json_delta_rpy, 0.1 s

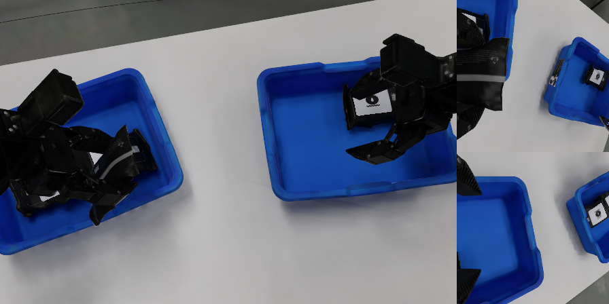R 472 -176 143, 16 55 -82, 95 -30 -2, 90. L 460 175 171, 3 -60 -80, -96 -25 15, 66. Camera 210 65 921, 31 -6 -95, -19 -98 0

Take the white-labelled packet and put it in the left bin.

{"right": {"position": {"x": 8.0, "y": -11.4, "z": -2.6}, "rotation": {"roll": -4.2, "pitch": -0.9, "yaw": 0.0}}, "left": {"position": {"x": 5.3, "y": 12.3, "z": -4.5}, "rotation": {"roll": 3.9, "pitch": -0.4, "yaw": -0.4}, "grip": 0.24}}
